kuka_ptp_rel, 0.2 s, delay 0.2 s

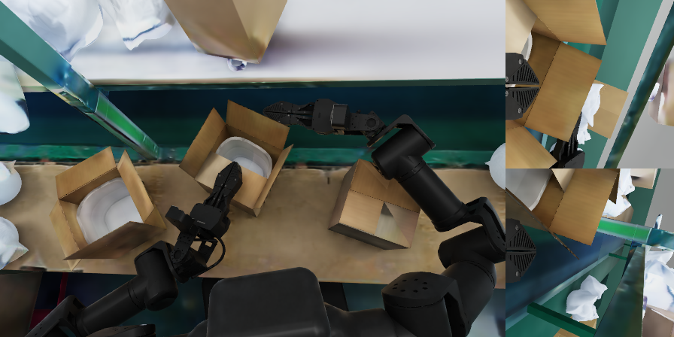R joints -18 -50 22 -107 -32 6 45, 511 -81 236, 37 90 -24, 91 -30 28, 1. L joints -1 60 -47 -145 55 -3 37, 379 29 230, 83 -52 -18, -44 -82 36, 3. Camera 150 -30 1043, 26 2 -96, -16 -99 -6

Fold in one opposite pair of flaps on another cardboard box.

R: PTP_REL {A1 -0.45, A2 0.51, A3 0.35, A4 0.01, A5 0.28, A6 0.44, A7 -0.53}
R: GRIP(2.0)
L: PTP_REL {A1 -0.04, A2 0.56, A3 0.21, A4 0.11, A5 0.07, A6 0.28, A7 -0.04}
L: GRIP(2.9)
